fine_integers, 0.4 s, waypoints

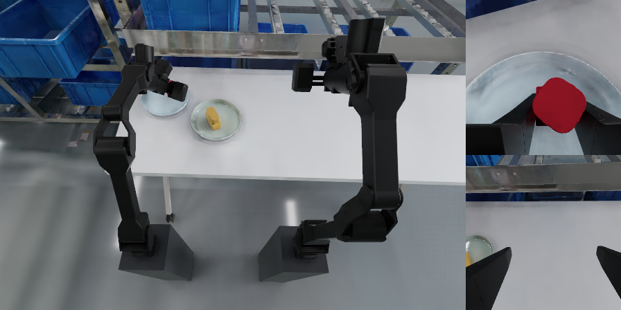R 355 -245 279, 76 3 -65, 3 -100 -1, 86. L 548 217 27, 56 -25 -79, -38 -93 2, 29. Camera -132 -14 718, 50 -1 -87, 1 -100 2
35539,-24499,27899,-28286,-315,-13090,8600,54830,21701,2747,27918,-5374,9514,2914

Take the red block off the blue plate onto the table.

35539,-24498,27901,-28285,-315,-13091,8600,54825,21716,3540,27932,-5389,9537,1381
